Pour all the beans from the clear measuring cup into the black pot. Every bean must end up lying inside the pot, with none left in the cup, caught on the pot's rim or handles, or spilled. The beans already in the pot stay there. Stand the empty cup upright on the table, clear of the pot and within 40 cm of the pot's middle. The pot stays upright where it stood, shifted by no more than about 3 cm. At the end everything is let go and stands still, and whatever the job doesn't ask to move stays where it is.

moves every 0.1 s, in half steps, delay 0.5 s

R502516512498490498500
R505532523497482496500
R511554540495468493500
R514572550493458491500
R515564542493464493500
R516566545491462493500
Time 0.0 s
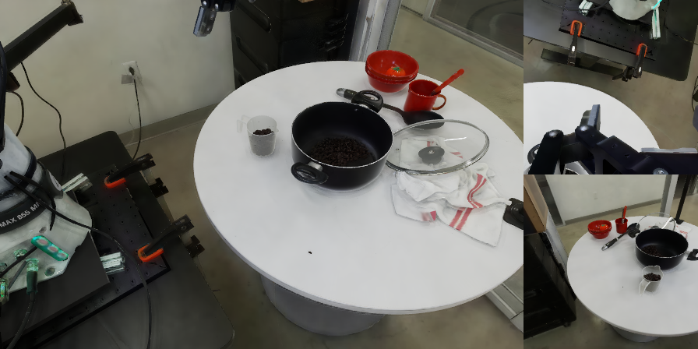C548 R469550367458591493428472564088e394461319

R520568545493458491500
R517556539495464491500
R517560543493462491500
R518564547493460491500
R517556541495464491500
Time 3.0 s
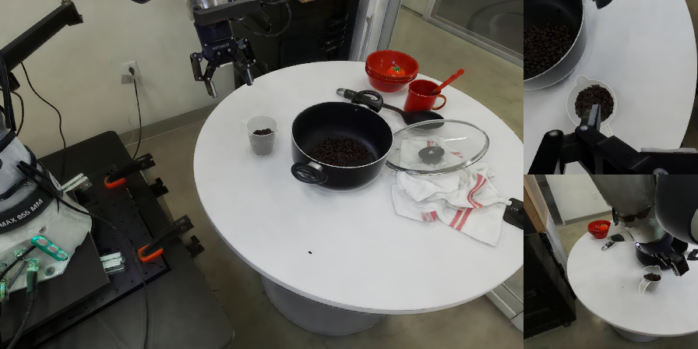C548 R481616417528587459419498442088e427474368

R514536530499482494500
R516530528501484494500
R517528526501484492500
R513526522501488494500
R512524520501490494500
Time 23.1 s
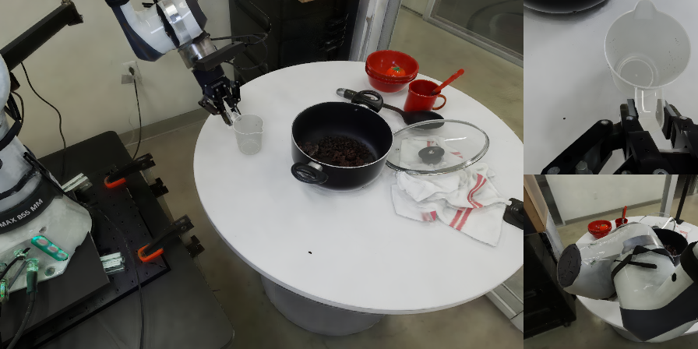C548 R476647433542582461431500427026e426496394

R500498498498500500540
R502494498498500498540
R503458496500500498540
R499424494500500498535
R490380481500500498526
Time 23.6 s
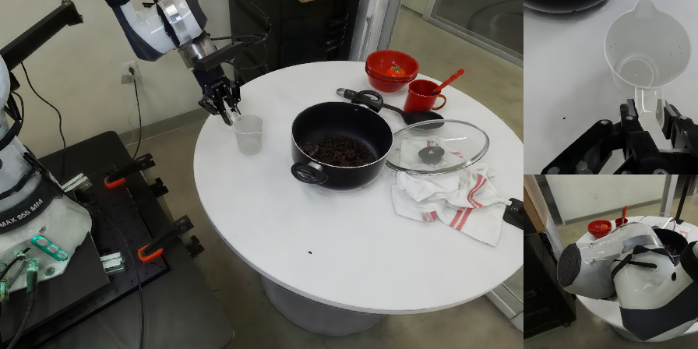C548 R476647433541582461431500427035e426496394

R477344463498500500517
R473366458498498502508
R475404460
R479446463496498503500
R484474468495500505500
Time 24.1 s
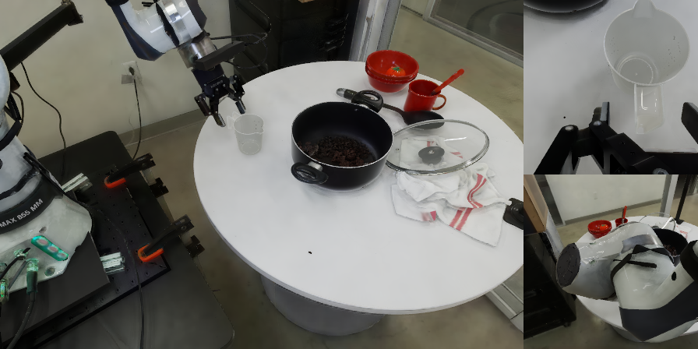C548 R476644433542582461431501428081e425494392

R487484474495500505500
R489484478496498503500
R490482485
R493484489
R495488495
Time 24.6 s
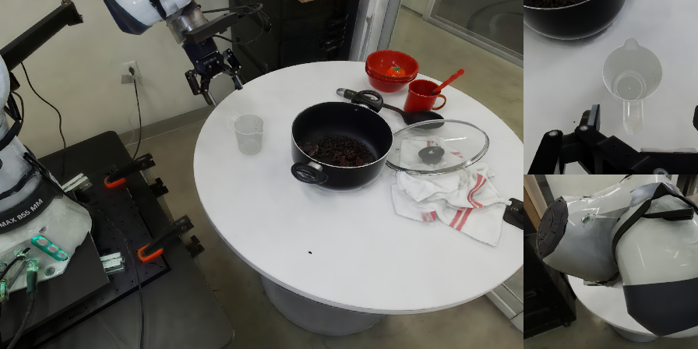C548 R475629431543582462431503428089e422484384

R496494499
hold
hold
R500504502
R500504502
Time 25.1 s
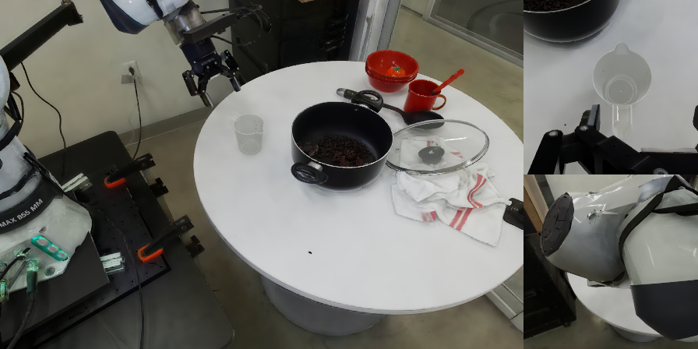C548 R473627428542582461432500427089e422482383

R500504502
R502504502
R502504502
R504504503
R504504503
R504504503
R504504503
R504502503
R504502503
R503500504
R501500504
R501500504
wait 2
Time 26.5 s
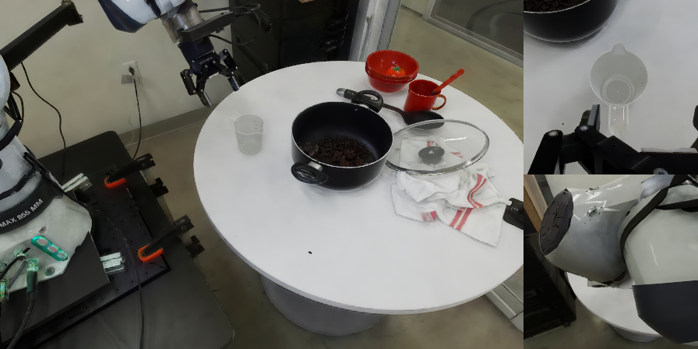C548 R473627428542582460432500427089e421481382

hold
hold
hold
hold
hold
hold
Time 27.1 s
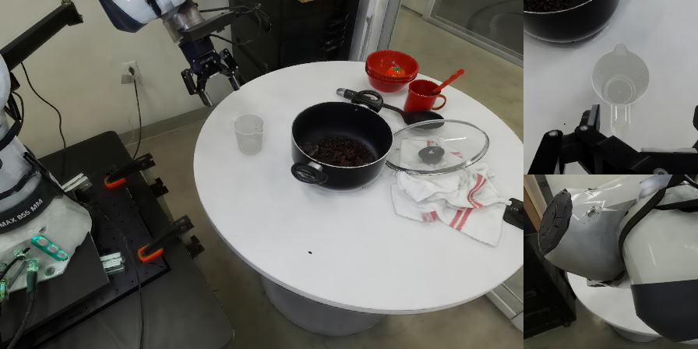C548 R473627428542582461432500427089e421482382

hold
hold
hold
hold
hold
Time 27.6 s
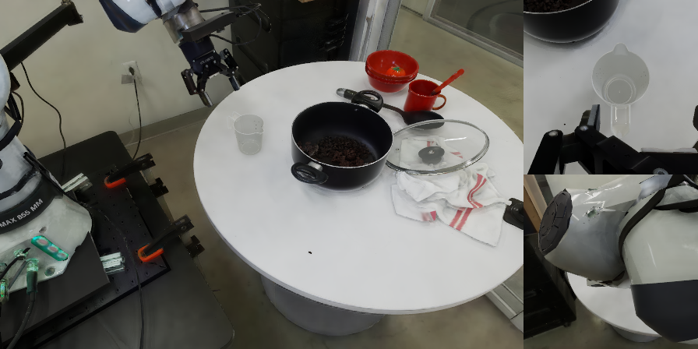C548 R473627428542582461432500427089e421482382

hold
hold
hold
hold
hold
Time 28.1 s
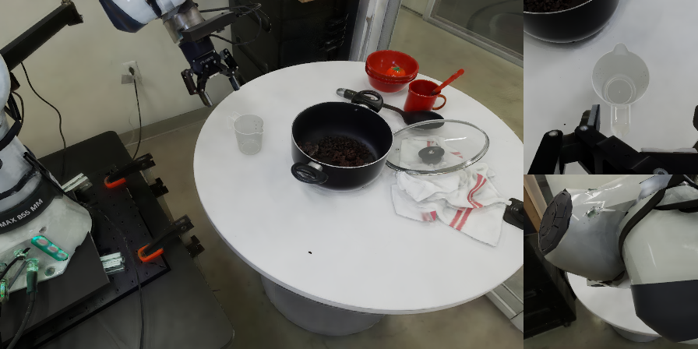C548 R473627428542582461432500427089e421482382

done
